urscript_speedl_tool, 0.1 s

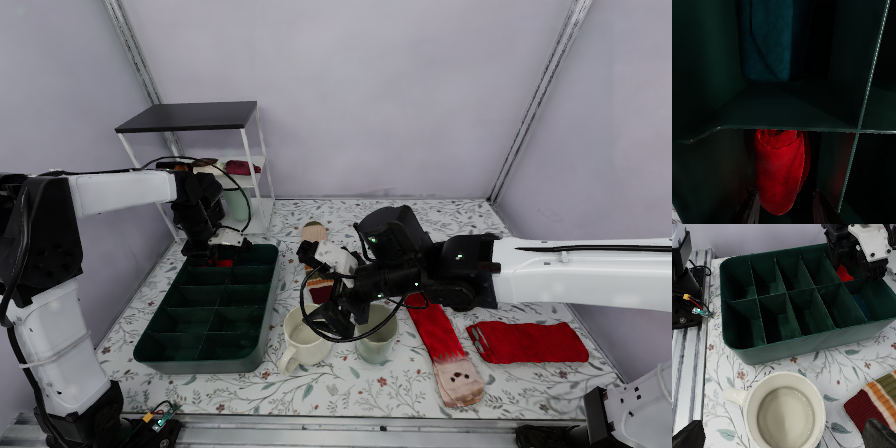R -36 388 267, -81 56 17, 21 1 98, 94. L -333 509 468, -2 100 7, 0 7 -100, 32. Camera 580, -1 64 77, 100 1 0

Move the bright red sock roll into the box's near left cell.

speedl(in_tool([0.000, 0.000, 0.000, 0.00, 0.00, 0.00]), a=5) # right
rq_move(1) # right
speedl(in_tool([0.000, 0.000, 0.041, -0.01, 0.03, -0.02]), a=5) # left
rq_move(184) # left
